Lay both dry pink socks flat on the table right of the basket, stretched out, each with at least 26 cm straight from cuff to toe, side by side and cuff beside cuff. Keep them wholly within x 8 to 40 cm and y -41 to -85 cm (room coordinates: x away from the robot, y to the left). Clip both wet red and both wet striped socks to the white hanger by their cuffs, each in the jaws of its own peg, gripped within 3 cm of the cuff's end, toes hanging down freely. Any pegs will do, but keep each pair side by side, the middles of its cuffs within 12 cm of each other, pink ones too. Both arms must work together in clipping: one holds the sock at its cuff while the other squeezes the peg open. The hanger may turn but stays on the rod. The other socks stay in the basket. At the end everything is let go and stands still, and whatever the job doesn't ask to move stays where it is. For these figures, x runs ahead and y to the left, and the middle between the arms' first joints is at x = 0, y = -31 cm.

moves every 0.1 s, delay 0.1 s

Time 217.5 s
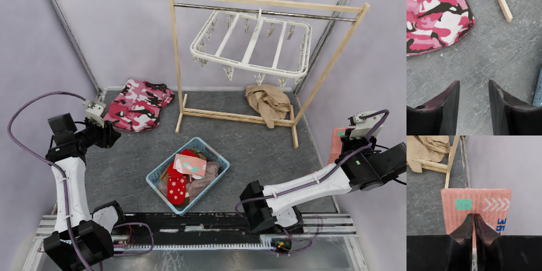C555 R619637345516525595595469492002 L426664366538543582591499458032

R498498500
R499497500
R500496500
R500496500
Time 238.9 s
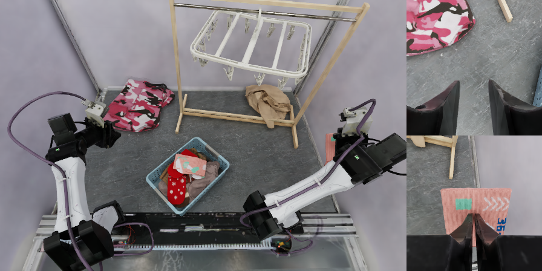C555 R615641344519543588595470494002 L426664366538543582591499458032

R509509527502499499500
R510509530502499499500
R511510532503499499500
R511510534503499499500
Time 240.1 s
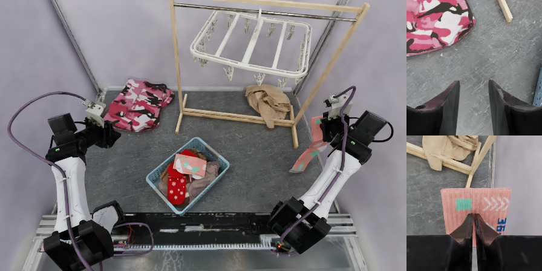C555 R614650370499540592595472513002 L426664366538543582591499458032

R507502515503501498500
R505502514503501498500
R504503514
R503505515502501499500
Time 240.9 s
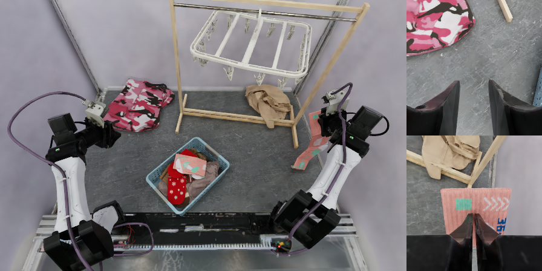C555 R615651376496538592594471516002 L426664366538543582591499458032

R503501506
R503501505502502499500
R503501505
R503502504
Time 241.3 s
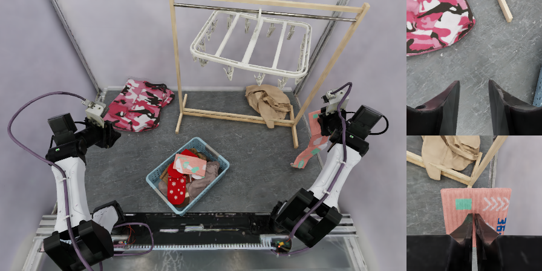C555 R615651377496537593594470516002 L426664366538543582591499458032

R503502503
R503502502
R502501501
hold
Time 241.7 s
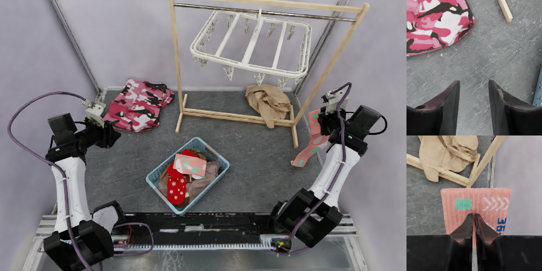C555 R616651377497536593594470515002 L426664366538543582591499458032

hold
hold
hold
hold
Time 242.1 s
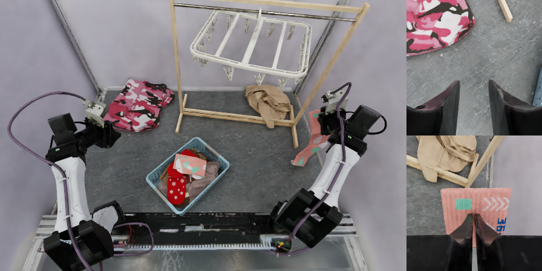C555 R616651378498536593594470514002 L426664366538543582591499458032

R495487494501502500500
R490473489502504500500
R481459482503504500500
R474447477504504500500
R466452475503500499500
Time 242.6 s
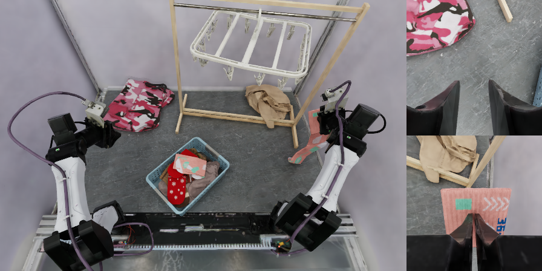C555 R613647376500535594595470512002 L426664366538543582591499458032

R460467475500498500500
R457484476496495501500
R470495482494497502500
R472495482494497501500
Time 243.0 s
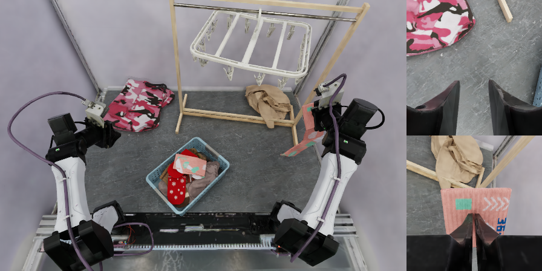C555 R599636371494533594593467517002 L426664366538543582591499458032

R470494481495496500500
R460492478496494500500
R468489480498495499500
R470488479498496499500
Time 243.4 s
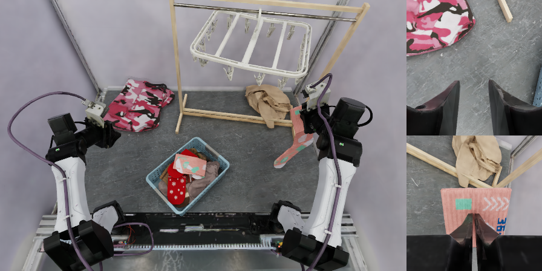C555 R587636367486537592591468527002 L426664366538543582591499458032

R471489480498497499500
R463490479497495499500
R474491483497497500500
R478491480497499499500
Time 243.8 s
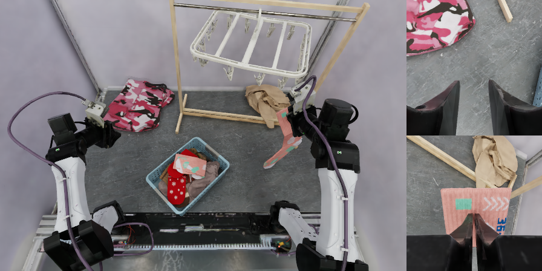C555 R574634362476539589587468538002 L426664366538543582591499458032

R480491478498499499500
R472492474497497498500
R471492469498496499500
R477491468498498498500
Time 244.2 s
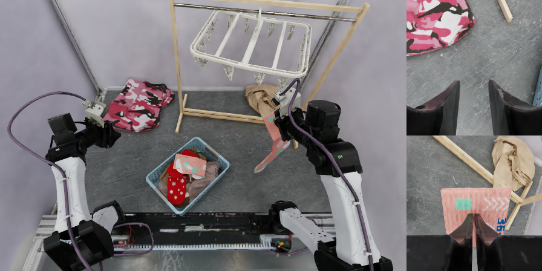C555 R562634357468543585582468547002 L426664366538543582591499458032

R484492470498500499500
R487493471498500498500
R487494472498501498500
R488495474498501498500
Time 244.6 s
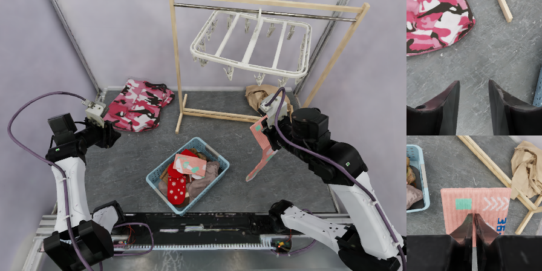C555 R552633348460544580576468556002 L426664366538543582591499458032

R482496486500501500500
R479497498502501501500
R486496505503503501500
R480495515505501504500
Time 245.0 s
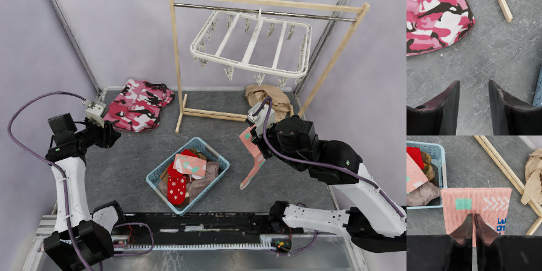C555 R543633342454546576571468562002 L426664366538543582591499458032

R475494524507499506500
R467494530509496508500
R461492534510493509500
R456489533511491510500
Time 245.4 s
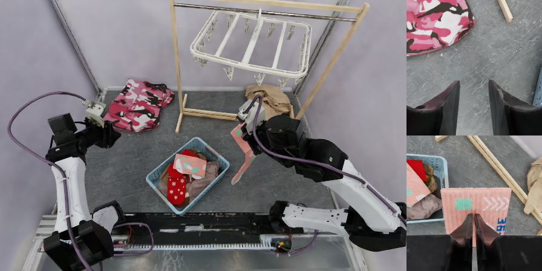C555 R537635347452542577572468561002 L426664366538543582591499458032

R455485533512490510500
R455483532513489511500
R456482532513489511500
R466477526512491509500
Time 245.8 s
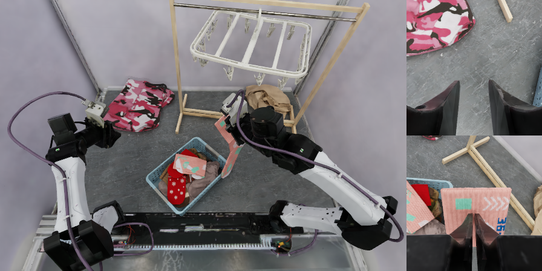C555 R523637358444534575569469565002 L426664366538543582591499458032

R474468519511493509500
R485463512509495507500
R492459508507497506500
R498455507507499505500
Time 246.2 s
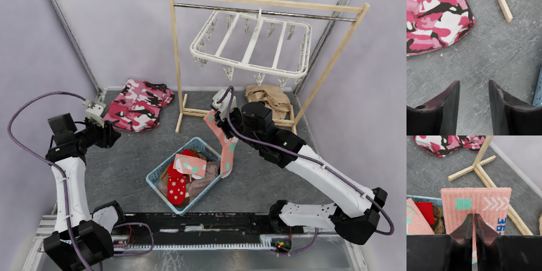C555 R516635363438528573566469568002 L426664366538543582591499458032

R501456505506500504500
R503464504504500502500
R503471504
R504474503
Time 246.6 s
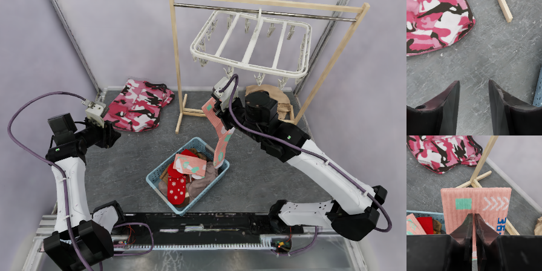C555 R515624364436522574567469567002 L426664366538543582591499458032

R504475503
R505474503
R505474503
R506480502
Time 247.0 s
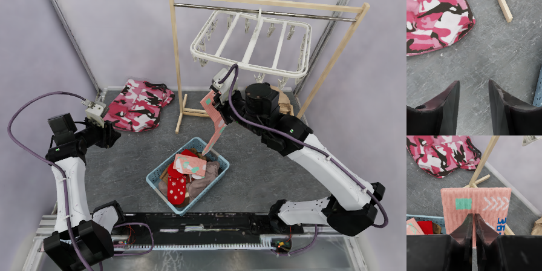C555 R514618365436522574567469567002 L426664366538543582591499458032

R507487501
R507493501
R507493501
R506491502
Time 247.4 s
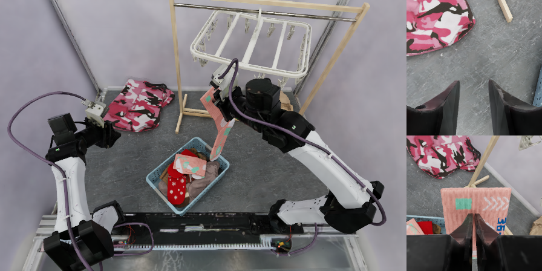C555 R514617365436523574567469567002 L426664366538543582591499458032

R506491502
R505491501
R503494500
R501497500
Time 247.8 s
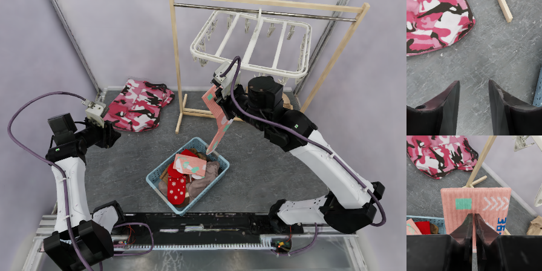C555 R515615365437522574567468567002 L426664366538543582591499458032

hold
hold
hold
hold
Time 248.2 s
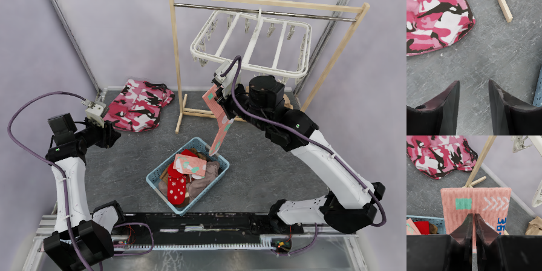C555 R515615365437522574567467567002 L426664366538543582591499458032

hold
R515501499500504500500
R530502498499509499500
R532502497499509499500
R541502495499511499500
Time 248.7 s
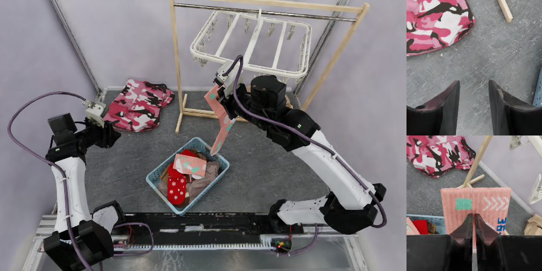C555 R520614365440522576569467564002 L426664366538543582591499458032

R545506495498513499500
R537511498497512498500
R540515498496513498500
R541517498495513497500
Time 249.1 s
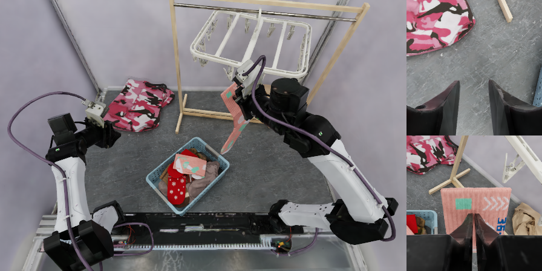C555 R531611363447520582575467557002 L426664366538543582591499458032

R535518499495512497500
R538517498495513498500
R540516496495513498500
R534517498495512498500
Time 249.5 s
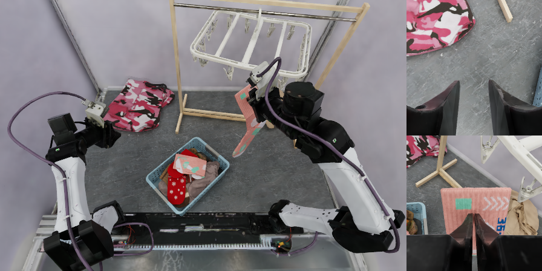C555 R542612362456522587580466549002 L426664366538543582591499458032

R539518497495513498500
R539520496494513498500
R534521497494512498500
R537522496493513499500
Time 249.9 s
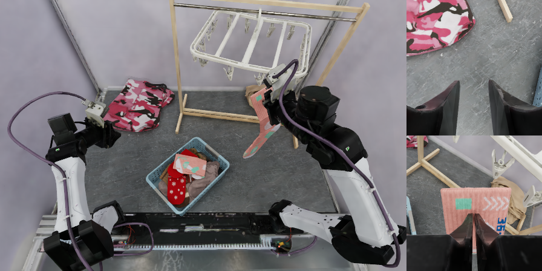C555 R555613360469523592586466537002 L426664366538543582591499458032

R536524494493513499500
R534525495493512499500
R536526493492513499500
R536527493492512499500
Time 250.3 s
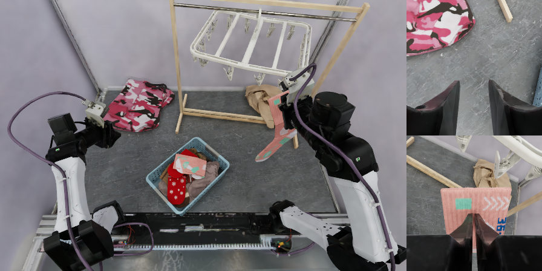C555 R567615357482525595591466526002 L426664366538543582591499458032

R533527494492511499500
R534529493491511499500
R533527492491510499500
R529525494492508499500
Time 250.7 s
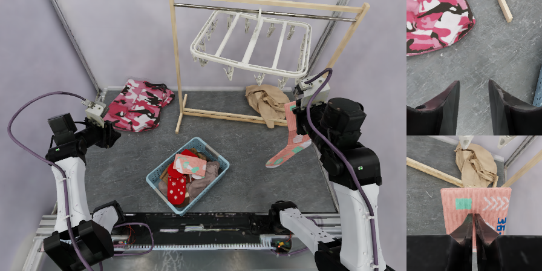C555 R580619355498529596594468511002 L426664366538543582591499458032

R531526493492508499500
R530528493492507500500
R524525494493505500500
R525525492493504500500
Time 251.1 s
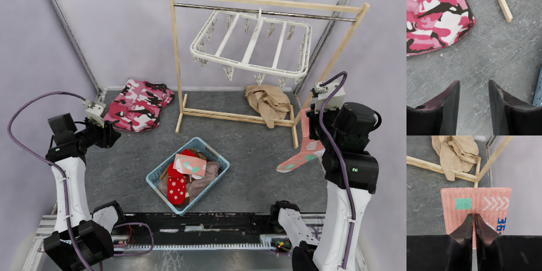C555 R594623351516534593595468496002 L426664366538543582591499458032

R523525492494502501500
R526526489494502501500
R524526489494500501500
R517525490494496502500
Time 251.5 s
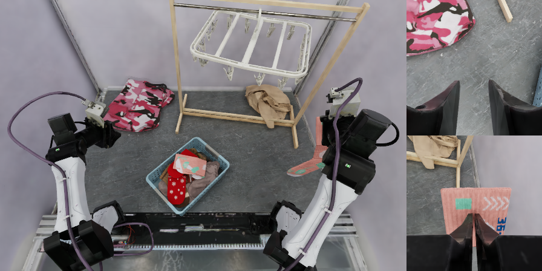C555 R605627347526537589593467486002 L426664366538543582591499458032

R514524492495494502500
R505522497496492503500
R504523499496492504500
R504522499496493505500
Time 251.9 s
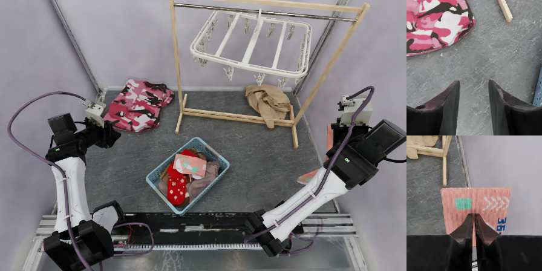C555 R611630343528539588592465486002 L426664366538543582591499458032

R507521497496495505500
R505520499497496505500
R502519500497495505500
R500517500498495505500
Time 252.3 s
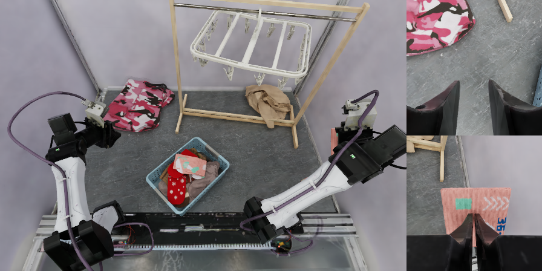C555 R615632341528540587592464486002 L426664366538543582591499458032

R501517499498496505500
R503517499498498506500
R503517499498497506500
R502517499498497506500
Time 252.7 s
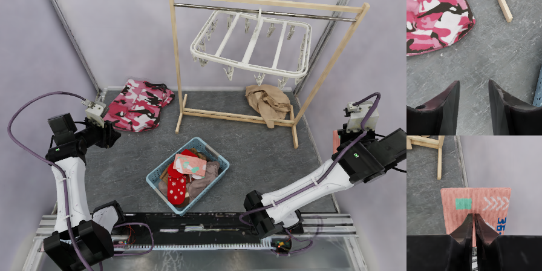C555 R617633340529541586592464486002 L426664366538543582591499458032

R501517499499497506500
R498515501499497506500
R495513502500497506500
R494513503499497507500
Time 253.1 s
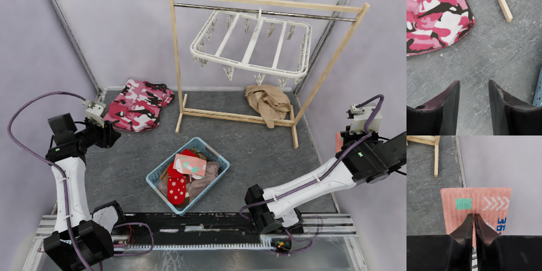C555 R619634339530542586592463486002 L426664366538543582591499458032

R494513503499497507500
R494513503499497507500
R495513502500497506500
R495512502500498506500
R496509502500498504500
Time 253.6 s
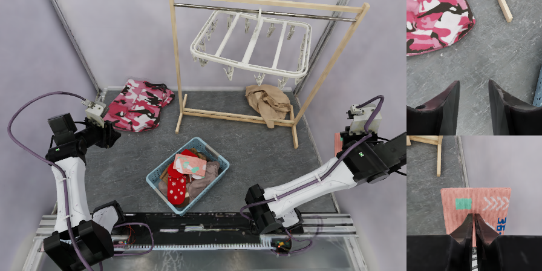C555 R618636339526543586594467488002 L426664366538543582591499458032

R497503501
hold
hold
hold
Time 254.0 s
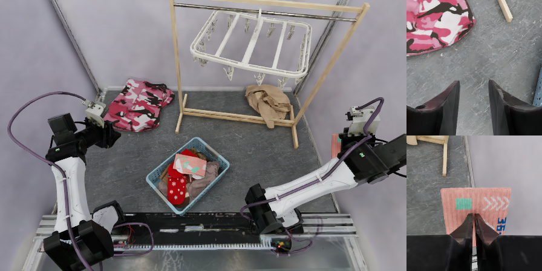C555 R617637340525543587594469489002 L426664366538543582591499458032

hold
hold
R500503503
R500506507501499500500
R500508511501498500500
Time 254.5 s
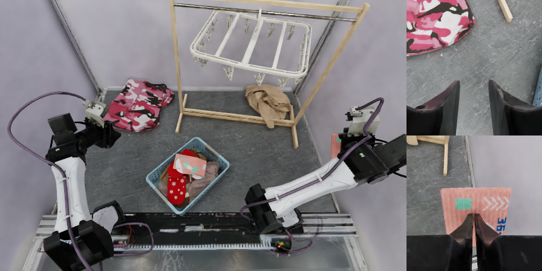C555 R617639340523544587595470490002 L426664366538543582591499458032

R502506513502499498500
R504503519502498497500
R505502524503498496500
R507500529503498496500
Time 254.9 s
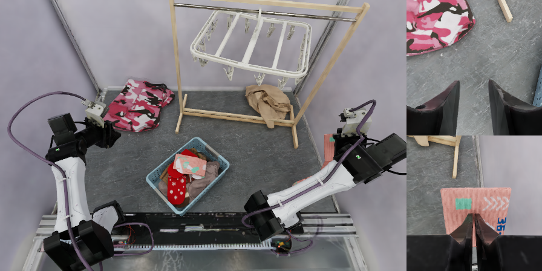C555 R614643345516544589596472497002 L426664366538543582591499458032

R509500532504499496500
R511498533504500496500
R512498535504500496500
R512497536505500496500
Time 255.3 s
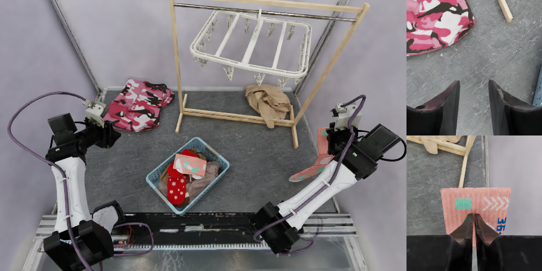C555 R613646354509543590596472504002 L426664366538543582591499458032

R511497536505499497500
R510497536506499497500
R509495536506499496500
R509497534506499496500
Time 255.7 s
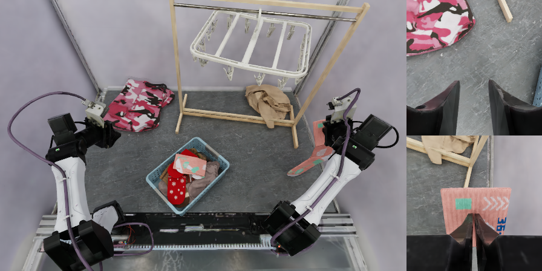C555 R614648365502541591596474510002 L426664366538543582591499458032

R509497531505500496500
R509493527506500495500
R508490520505501495500
R507491517505502496500
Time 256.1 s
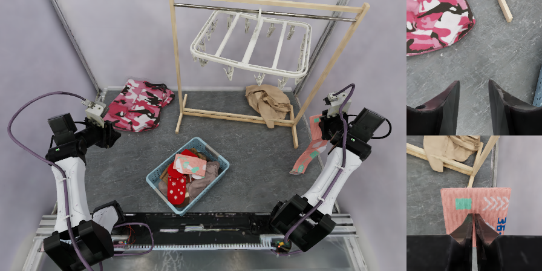C555 R614650371498541591595473514002 L426664366538543582591499458032

R507492515505502497500
R506492515505502497500
R506493515504501497500
R505494515504501497500
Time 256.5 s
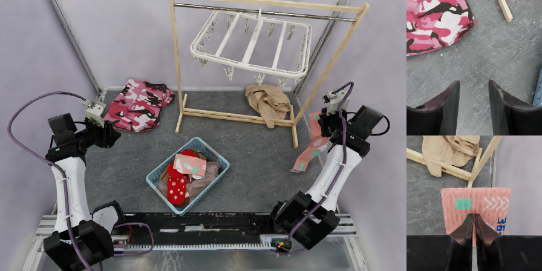C555 R615650374497539592595472515002 L426664366538543582591499458032

R505494515504501497500
R504492513504501497500
R504492511504502497500
R505492508503503498500
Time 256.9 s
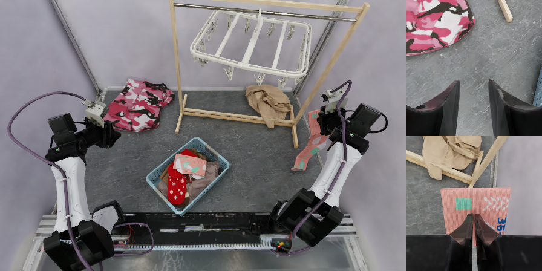C555 R615651377496539592595472516002 L426664366538543582591499458032

R505491506503503498500
R505491506503503498500
R505491505503503497500
R505491505503503497500
